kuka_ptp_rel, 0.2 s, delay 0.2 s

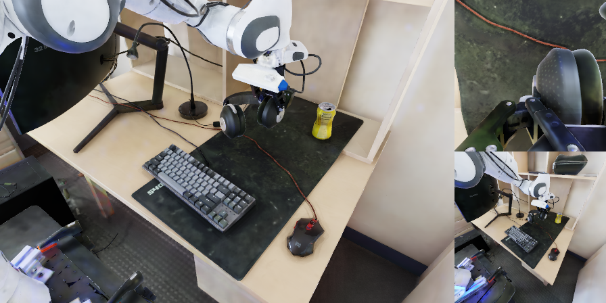R joints -9 40 -3 -80 3 129 -10, 751 -151 169, 14 -2 -99, 6 100 -1, 51. Camera 64 -470 638, 62 44 -65, 58 -82 0

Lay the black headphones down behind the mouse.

PTP_REL {A1 1.37, A2 -0.86, A3 -2.78, A4 -1.62, A5 -0.79, A6 0.16, A7 7.52}
GRIP(10.6)
